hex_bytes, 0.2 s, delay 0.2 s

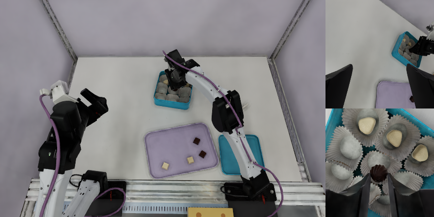R 34 903 650, -18 87 46, 94 0 35, 27. L -265 653 396, -8 37 92, 85 -46 26, 86. Camera 965, -3 86 50, 100 3 0

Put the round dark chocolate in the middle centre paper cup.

7DD80383D7FF7F0801D65800800800800800800000
